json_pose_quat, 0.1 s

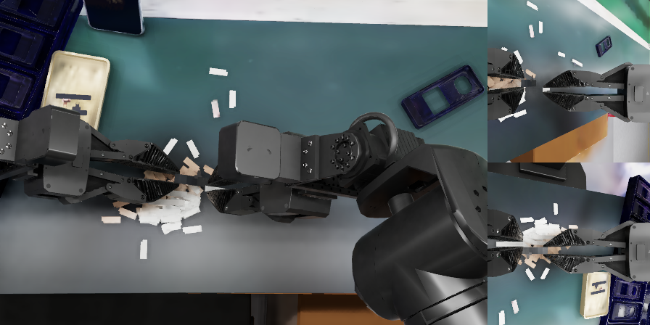R 273 -217 53, 2 57 -82, 100 -4 0, 5. L 286 -163 45, -4 -82 -57, -100 4 1, 9. Camera 156 -209 850, 18 -5 -98, 1 -100 5
{"right": {"position": [0.273, -0.217, 0.053], "rotation": [0.208, -0.687, -0.662, -0.217], "gripper": 0.005}, "left": {"position": [0.286, -0.163, 0.045], "rotation": [0.335, 0.616, -0.638, 0.318], "gripper": 0.009}}

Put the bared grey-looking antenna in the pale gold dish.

{"right": {"position": [0.275, -0.206, 0.054], "rotation": [0.196, -0.690, -0.666, -0.206], "gripper": 0.000}, "left": {"position": [0.295, -0.152, 0.051], "rotation": [0.328, 0.617, -0.642, 0.316], "gripper": 0.003}}
